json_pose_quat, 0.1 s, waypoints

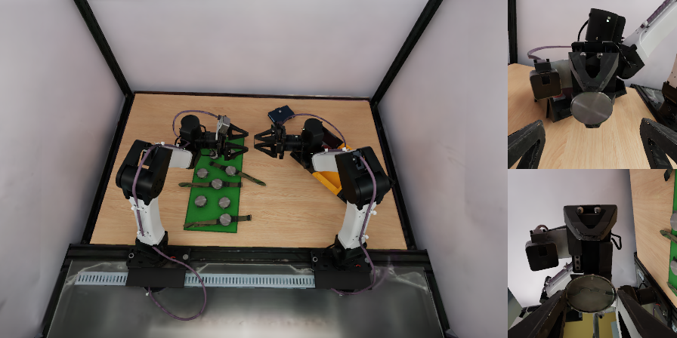R 347 -15 202, 1 100 -1, -22 -1 -98, 39. L 347 30 203, 0 -100 -1, -97 0 23, 76. Camera -203 19 972, 50 -2 -87, 1 -100 3
{"right": {"position": [0.347, -0.015, 0.202], "rotation": [0.700, -0.705, 0.080, 0.075], "gripper": 0.039}, "left": {"position": [0.347, 0.030, 0.203], "rotation": [0.552, 0.556, -0.441, 0.438], "gripper": 0.076}}

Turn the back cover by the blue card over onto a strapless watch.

{"right": {"position": [0.348, -0.015, 0.202], "rotation": [0.701, -0.705, 0.082, 0.072], "gripper": 0.033}, "left": {"position": [0.347, 0.018, 0.204], "rotation": [0.549, 0.562, -0.437, 0.438]}}
